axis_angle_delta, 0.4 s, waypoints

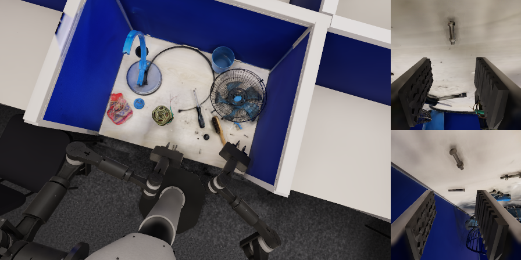R 528 -279 52, 63 -25 -74, 36 93 -1, 34. L 423 59 52, 50 -1 -86, 1 100 0, 36. Camera 435 -57 1228, 9 2 -100, 28 -96 0

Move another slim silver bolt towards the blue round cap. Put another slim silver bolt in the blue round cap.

right position: 0.0 -0.1 -0.2; rotation: 0.31 0.00 -0.95 0.4; gripper: 3.1
left gripper: 3.4
